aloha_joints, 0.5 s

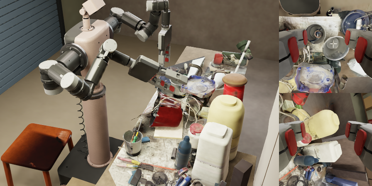R joints 3 61 37 -104 54 86 -17, 594 -159 404, 83 29 -47, 55 -33 77, 106. L joints -165 -108 123 -76 -44 144 119, 390 278 254, -1 6 -100, 6 100 6, 100. Camera 883 -1532 1310, -29 77 -56, 94 35 0
[-2.886, -1.884, 2.141, -1.322, -0.768, 2.508, 2.073, 0.95, 0.056, 1.058, 0.648, -1.816, 0.938, 1.506, -0.304, 1.00]

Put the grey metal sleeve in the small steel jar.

[-2.886, -1.884, 2.141, -1.322, -0.768, 2.508, 2.073, 0.95, -0.018, 1.122, 0.641, -1.580, 0.937, 1.503, -0.528, 1.00]
